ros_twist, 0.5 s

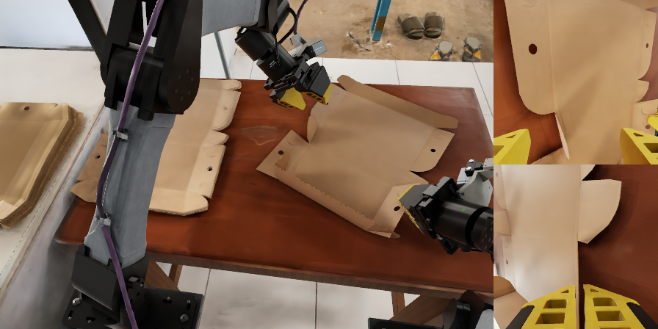R 224 -190 31, 62 44 -65, -34 -59 -73, 1. L 419 -24 62, -14 -68 -72, -39 -63 67, 59. Camera -84 -4 542, 57 15 -81, 15 -99 -8

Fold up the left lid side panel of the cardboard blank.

right_twist: {linear: {x: 0.000, y: 0.000, z: 0.000}, angular: {x: 0.00, y: 0.00, z: 0.00}}
right_gripper: {position: 0.000}
left_twist: {linear: {x: 0.039, y: -0.019, z: -0.024}, angular: {x: -0.04, y: -0.02, z: 0.12}}
left_gripper: {position: 0.060}
